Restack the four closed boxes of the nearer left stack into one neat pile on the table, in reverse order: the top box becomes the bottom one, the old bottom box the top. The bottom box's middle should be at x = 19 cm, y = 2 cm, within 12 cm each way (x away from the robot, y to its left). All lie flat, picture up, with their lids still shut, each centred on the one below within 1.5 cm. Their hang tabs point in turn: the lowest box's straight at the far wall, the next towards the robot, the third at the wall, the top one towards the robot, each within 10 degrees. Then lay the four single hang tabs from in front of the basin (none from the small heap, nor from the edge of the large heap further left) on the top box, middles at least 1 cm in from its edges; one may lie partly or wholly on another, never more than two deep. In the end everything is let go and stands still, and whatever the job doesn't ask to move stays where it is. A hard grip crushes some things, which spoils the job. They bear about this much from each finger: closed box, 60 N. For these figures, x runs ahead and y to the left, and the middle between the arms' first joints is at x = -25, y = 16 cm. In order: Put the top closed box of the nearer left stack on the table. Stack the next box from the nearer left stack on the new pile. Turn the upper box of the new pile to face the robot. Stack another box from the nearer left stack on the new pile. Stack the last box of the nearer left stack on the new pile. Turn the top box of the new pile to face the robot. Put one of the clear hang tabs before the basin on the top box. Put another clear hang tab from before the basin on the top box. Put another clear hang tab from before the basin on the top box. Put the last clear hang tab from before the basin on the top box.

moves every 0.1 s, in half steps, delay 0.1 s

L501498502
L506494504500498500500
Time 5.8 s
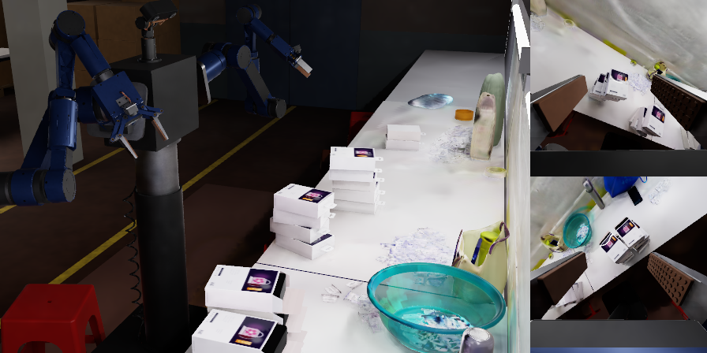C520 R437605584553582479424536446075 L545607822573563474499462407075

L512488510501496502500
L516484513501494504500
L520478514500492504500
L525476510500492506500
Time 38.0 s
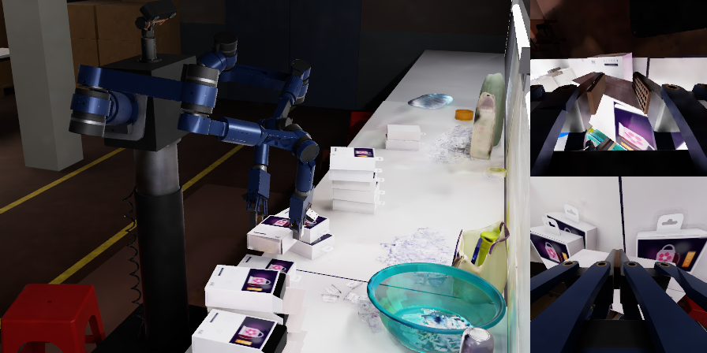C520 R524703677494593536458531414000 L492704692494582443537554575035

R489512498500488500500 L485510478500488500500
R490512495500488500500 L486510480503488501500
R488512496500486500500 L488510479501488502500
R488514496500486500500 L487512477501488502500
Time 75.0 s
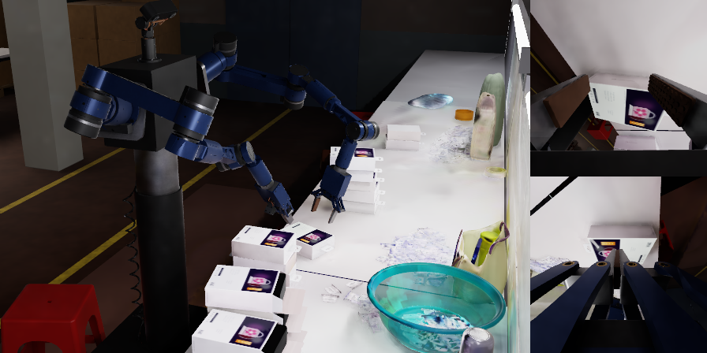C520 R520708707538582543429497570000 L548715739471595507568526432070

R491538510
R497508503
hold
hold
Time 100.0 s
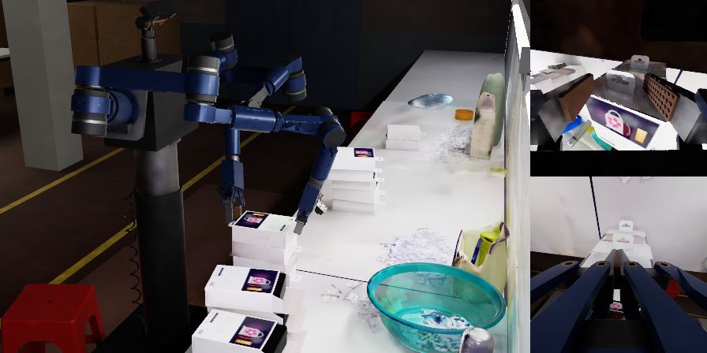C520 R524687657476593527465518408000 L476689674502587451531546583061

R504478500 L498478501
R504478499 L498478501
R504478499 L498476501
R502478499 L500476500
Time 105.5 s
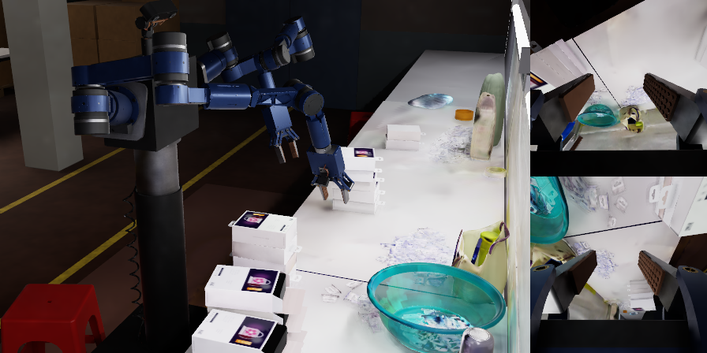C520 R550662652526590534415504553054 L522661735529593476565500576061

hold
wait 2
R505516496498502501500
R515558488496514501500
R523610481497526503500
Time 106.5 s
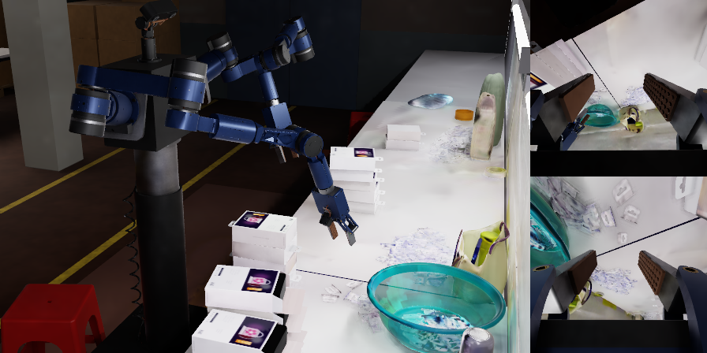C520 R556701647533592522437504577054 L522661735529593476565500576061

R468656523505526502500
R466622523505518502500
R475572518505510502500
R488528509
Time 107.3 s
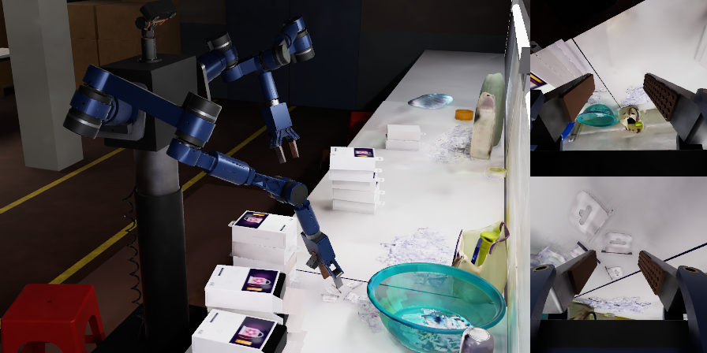C520 R551727651535591521449500586054 L522661735529593476565500576061

R500512500
R501536504500502500500
R502540506500504500500
R498522507
R499506503
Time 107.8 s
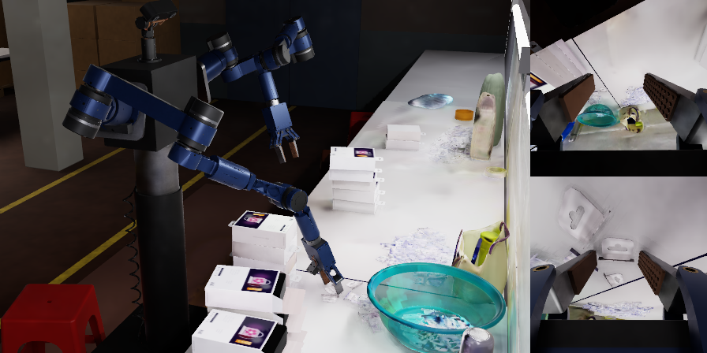C520 R551732652535591520451500587054 L522661735529593476565500576061

hold
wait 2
R500500500500500500495
R500500500500500500495
R499500498500500500495
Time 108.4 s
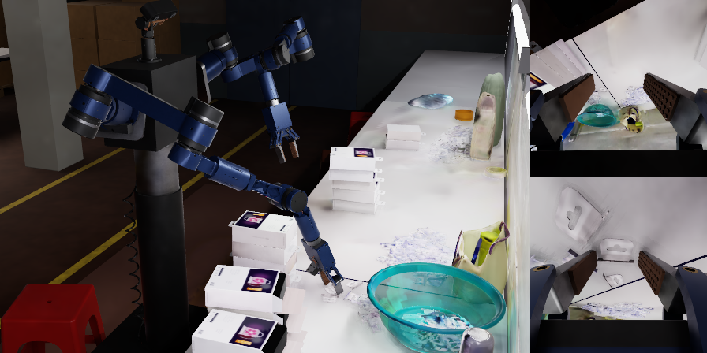C520 R551732652535591520451500587051 L522661735529593476565500576061

R500498500500500500494
R500498500500500500494
R500498500500500500494
R499500498500500500494
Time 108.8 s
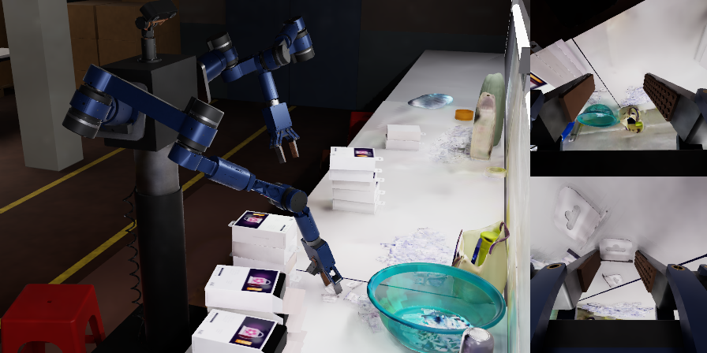C520 R551732652535591520450500587044 L522661735529593476565500576061

R500500500500500500494
R500498500500500500494
R500498500500500500494
R500500500500500500494
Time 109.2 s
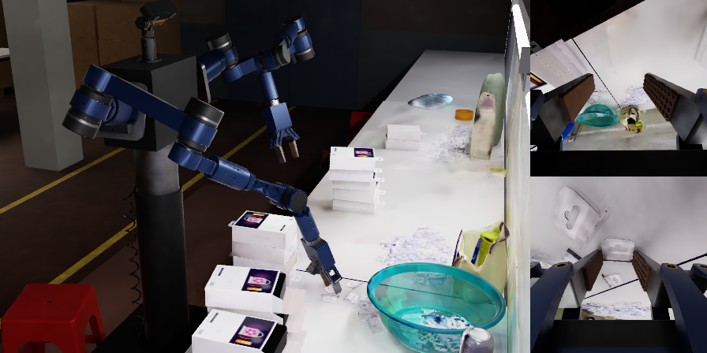C520 R551732653535591520450500587039 L522661735529593476565500576061

R500500500500500500494
R500498500500500500495
R500498500500500500507
R501488502
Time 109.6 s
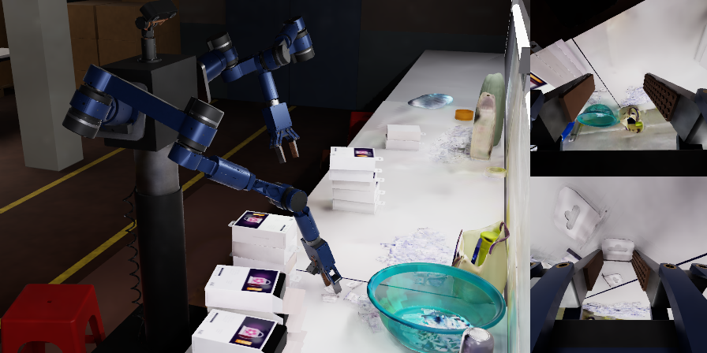C520 R551732652535591520451500587039 L522661735529593476565500576061

R503458501500494500500
R503418501500486500500
R499382503501482497500
R488356507501478497500
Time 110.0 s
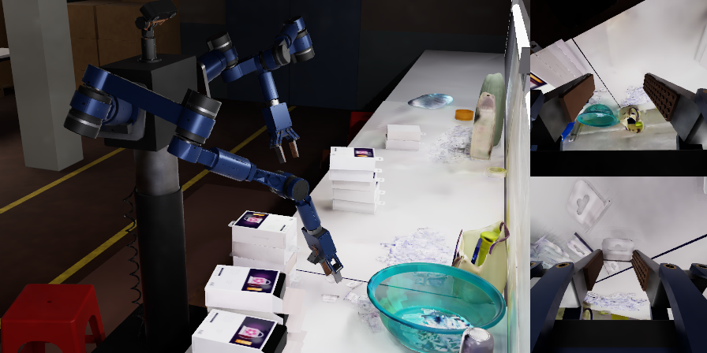C520 R551717654534591524443499582039 L522661735529593476565500576061

R469342507502472499500
R451338512502470499500
R435346514502470499500
R425362515501470497500
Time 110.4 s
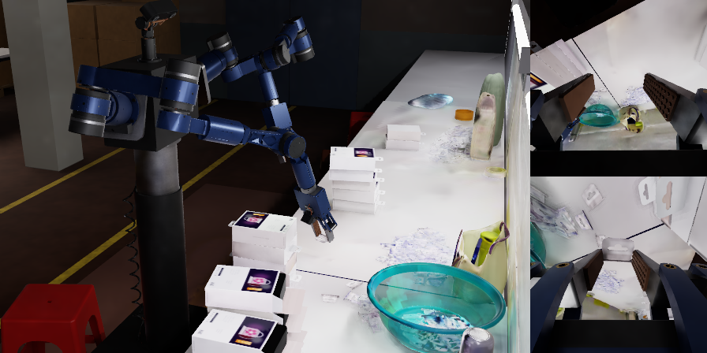C520 R539685658527591532426498567039 L522661735529593476565500576061

R426386513501474497500
R437418508502480499500
R462452506500488500500
R487480500
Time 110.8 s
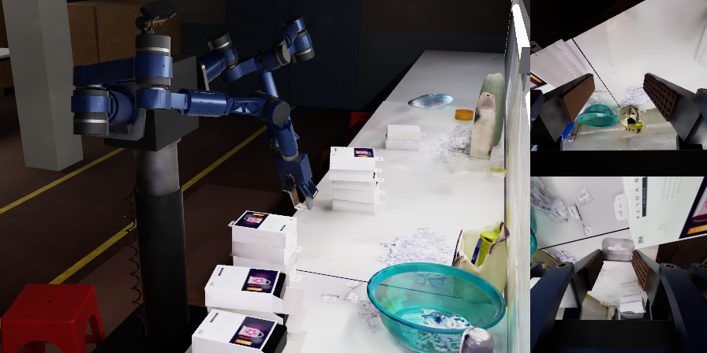C520 R527667660522590537417498555039 L522661735529593476565500576061

R500494500
R500500500
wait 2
R482512509497496499500
R439544531496488500500
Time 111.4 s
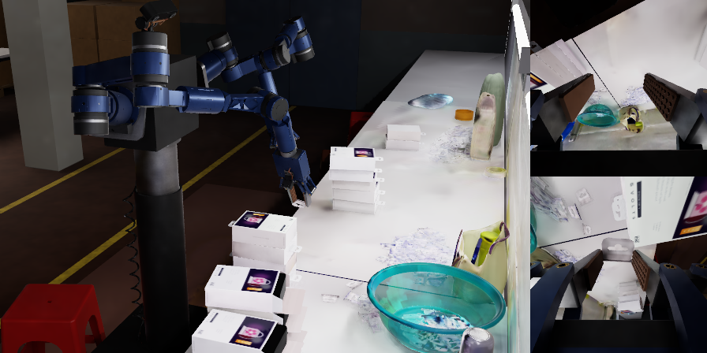C520 R525667660522591536416499554039 L522661735529593476565500576061

R389570556494478500500
R359572574496472501500
R361554575500474500500
R402530551502482499500
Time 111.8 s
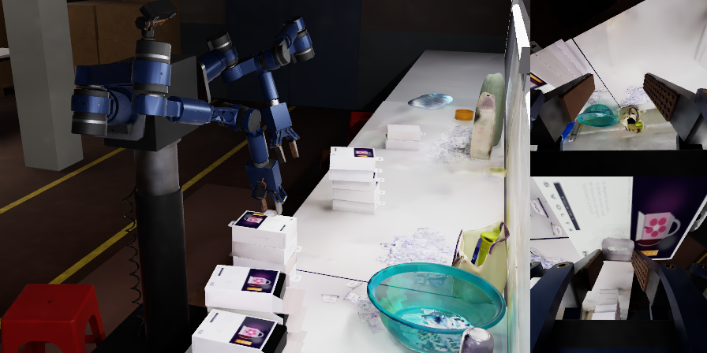C520 R499681675516592537407501538039 L522661735529593476565500576061

R458510520503492501500
R492500503
hold
hold
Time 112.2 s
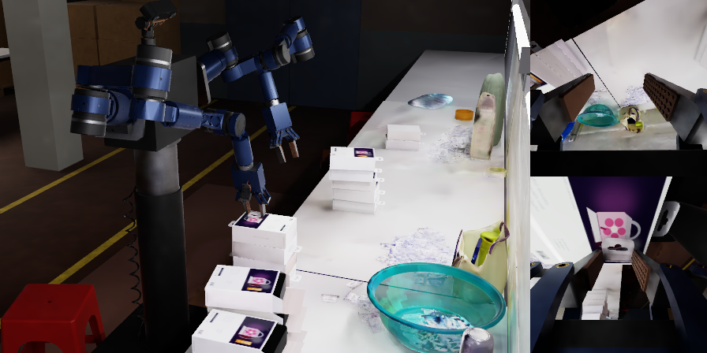C520 R494682677514591538406500535039 L522661735529593476565500576061

hold
R500500500500500500518
R500500500500500500518
R500500500500500500513
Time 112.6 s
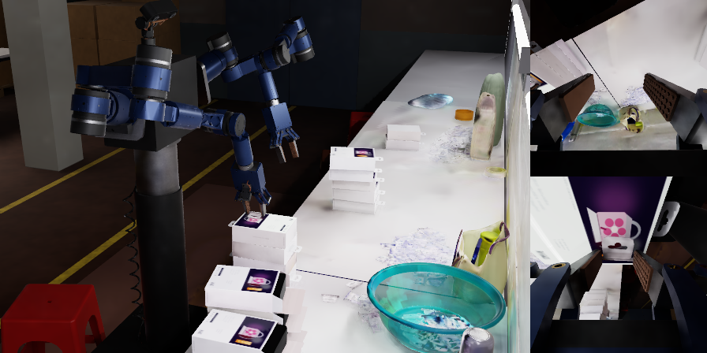C520 R494682677514591538406500535052 L522661735529593476565500576061

hold
hold
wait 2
R502496499
R502492499
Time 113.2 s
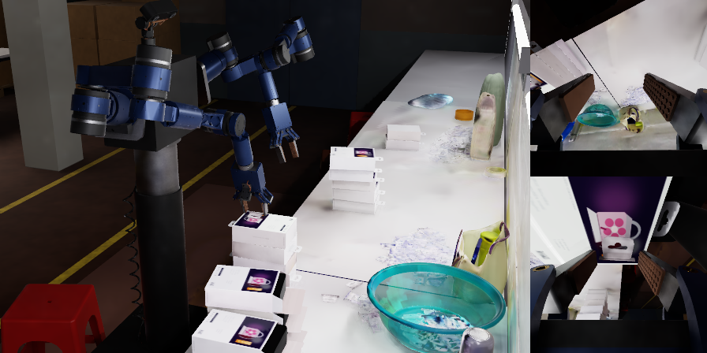C520 R493682677514591538406500535054 L522661735529593476565500576061

R506482498
R508476497
R509474497
R509472497
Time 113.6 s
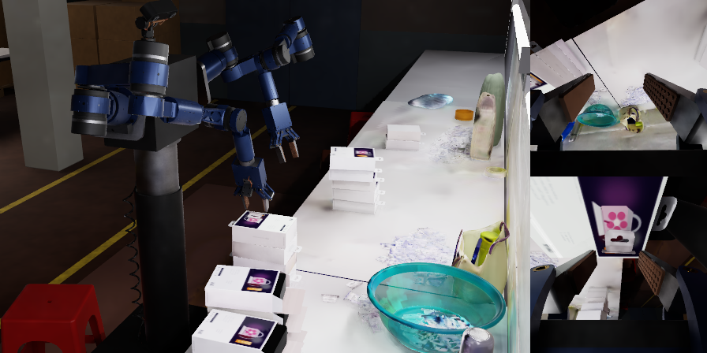C520 R495677677514591539406500535054 L522661735529593476565500576061

R506484498
R502496499
hold
hold
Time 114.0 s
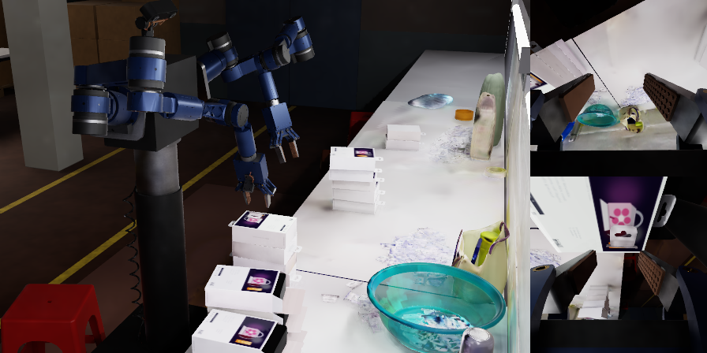C520 R496675677514591539406500535054 L522661735529593476565500576061

R511500494498506501500
R534500481497518503500
R563502462498534505500
R584502445496550506500
R597500432496558506500
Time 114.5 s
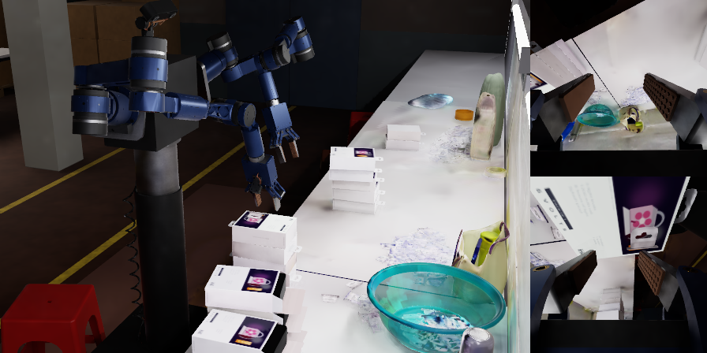C520 R508675669520593532418497558054 L522661735529593476565500576061

R599498427496560506500
R591498428498558505500
R578496435500552504500
R558496444499542503500
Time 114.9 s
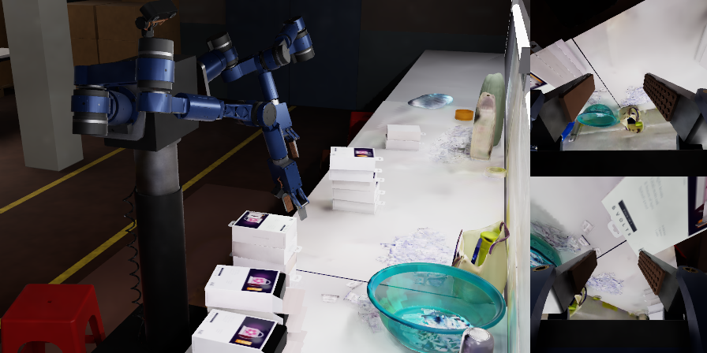C520 R527675653527594520451495587054 L522661735529593476565500576061

R534498466498524501500
R513500489500508500500
hold
hold
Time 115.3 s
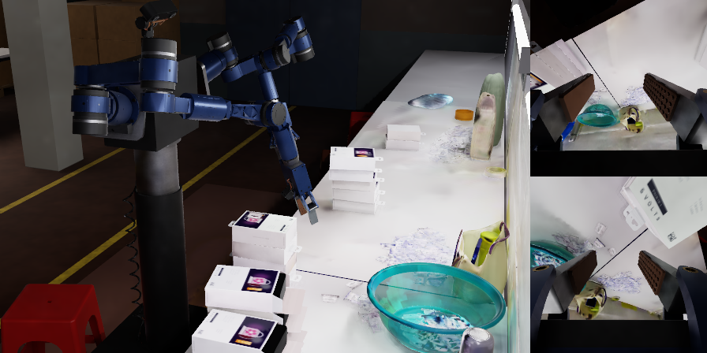C520 R531674649529594517460496592054 L522661735529593476565500576061

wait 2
R508510497500504500500
R530538489498516501500
R553576481498532501500
R564612476498542501500
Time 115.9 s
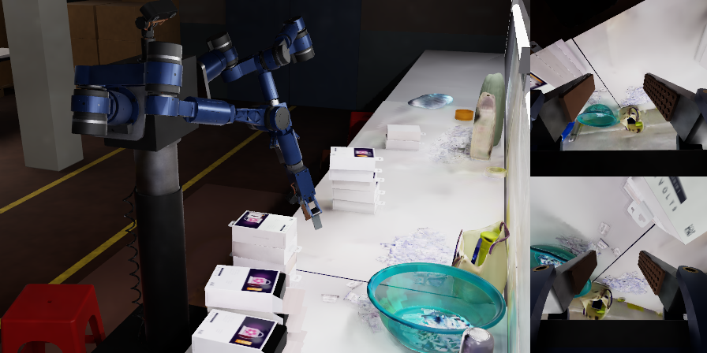C520 R538682646531594512473497596054 L522661735529593476565500576061

R559638474498546501500
R545652477496546501500
R527652481496544500500
R509636490497538499500
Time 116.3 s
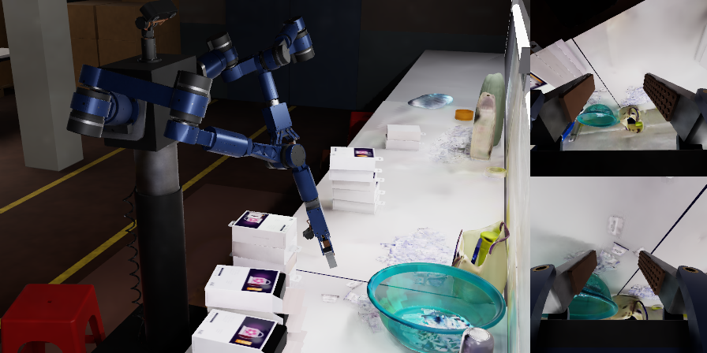C520 R549712639534594498509499600054 L522661735529593476565500576061

R496608495497528499500
R493566498497516499500
R494526502
R498506501
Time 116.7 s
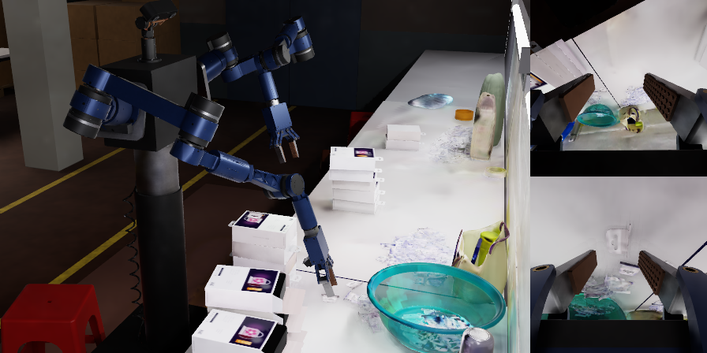C520 R548727639533594492523500597054 L522661735529593476565500576061

hold
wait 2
R502510499
R504528499500498500500
R501534502
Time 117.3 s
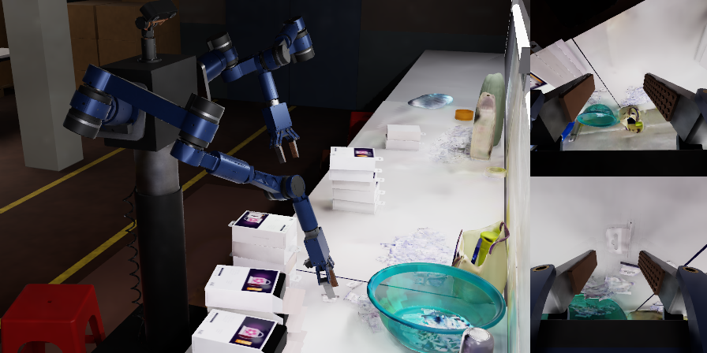C520 R549729638534594492523500597054 L522661735529593476565500576061

R498520501
R499504503
hold
hold
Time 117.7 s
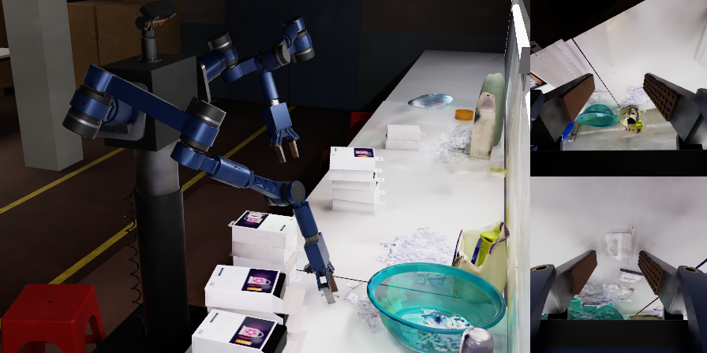C520 R549732638534594492523500597054 L522661735529593476565500576061

hold
R500500500500498500495
R500500500500498500495
R499500498500500500495
R500500500500500500494
R500500500500500500494
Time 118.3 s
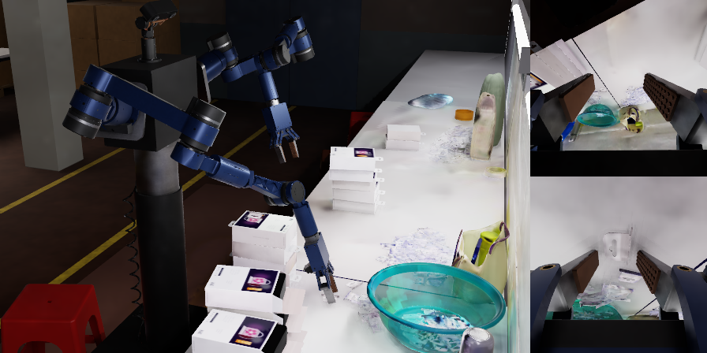C520 R549732638534594492522500598049 L522661735529593476565500576061

R500498500500500500494
R500498500500500500494
R500500500500500500494
R500500500500500500494
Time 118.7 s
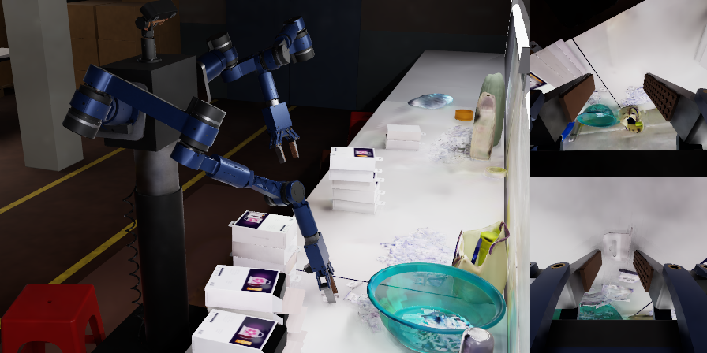C520 R549732638534594492522500598040 L522661735529593476565500576061

R500498500500500500494
R500498500500500500494
R500500500500500500494
R500500500500500500494
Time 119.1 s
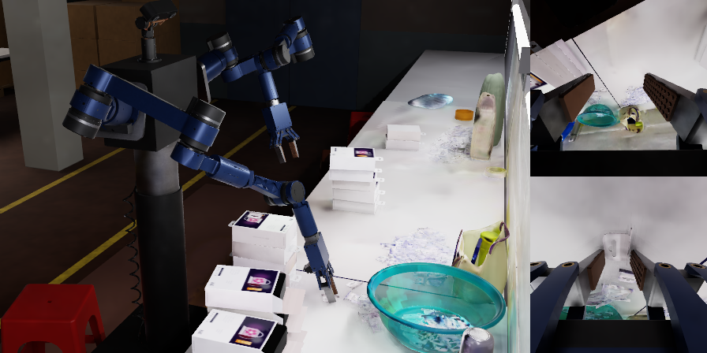C520 R549732638534594492522500598032 L522661735529593476565500576061

R500498500500500500494
R500498500500500500494
R500500500500500500495
R500500500500500500495
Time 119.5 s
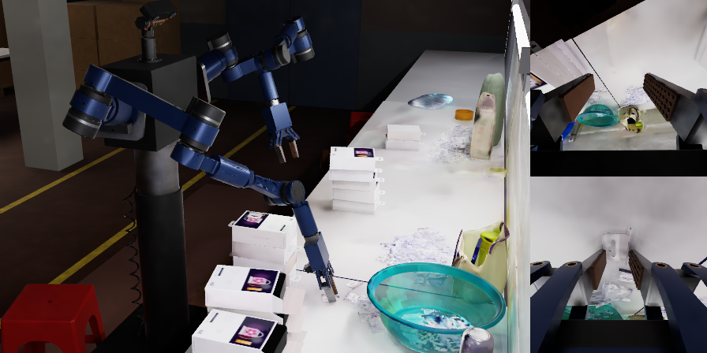C520 R549732638534594492521500598031 L522661735529593476565500576061

R500500500500500500507
R503486501
R507452506502500499500
R513408512506500498500
